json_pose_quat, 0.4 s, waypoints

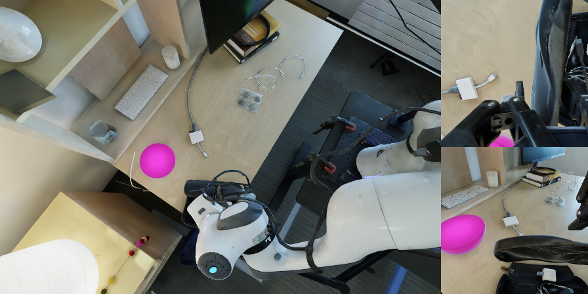R 477 432 181, 19 -37 -91, -44 80 -41, 41. Camera 476 444 967, 11 -20 -97, -86 -52 1
{"arm": {"position": [0.477, 0.432, 0.181], "rotation": [0.046, -0.242, 0.947, -0.207], "gripper": 0.041}}

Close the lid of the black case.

{"arm": {"position": [0.480, 0.432, 0.212], "rotation": [0.015, -0.237, 0.969, -0.073]}}
